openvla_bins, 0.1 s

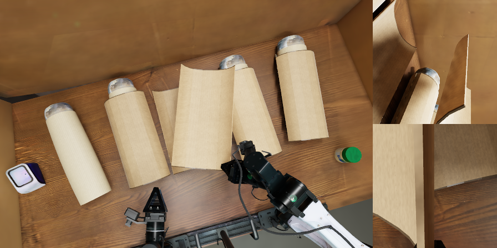R 130 145 784, -59 -6 81, 79 19 59, 4. L -98 230 776, 0 -94 35, 1 -35 -94, 76. Camera 1034, 0 -16 -99

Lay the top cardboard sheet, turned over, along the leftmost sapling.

128 128 127 128 128 128 0 134 127 128 130 128 128 189
